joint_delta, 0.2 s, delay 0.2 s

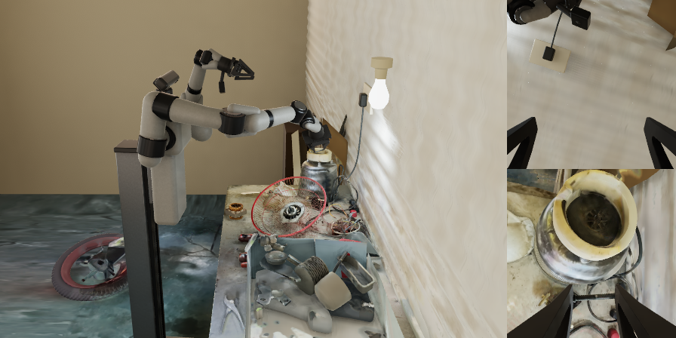R joints -80 4 -62 -65 24 26 -53, 548 169 227, 15 56 -82, 95 15 28, 34. L joints 30 83 128 -128 25 -46 -87, 273 242 498, 93 -2 -36, -9 95 -31, 89. Camera 475 -1756 837, -9 94 -34, 100 10 0

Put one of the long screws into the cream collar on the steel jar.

R503348542642431511505496
